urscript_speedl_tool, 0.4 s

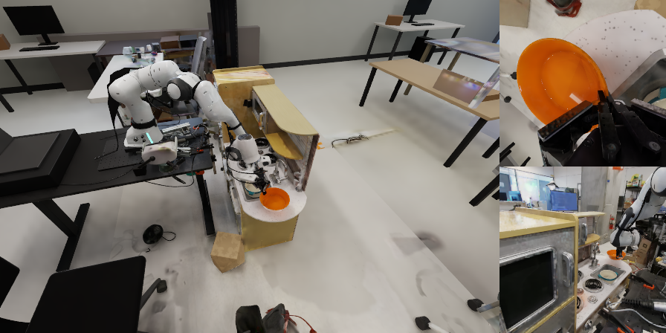R 78 919 806, 29 93 -24, -72 37 59, 5. Camera 999, 0 67 74, 100 0 0

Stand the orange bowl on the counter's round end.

speedl(in_tool([-0.001, 0.007, 0.032, 0.00, 0.00, 0.00]), a=5)
rq_move(255)
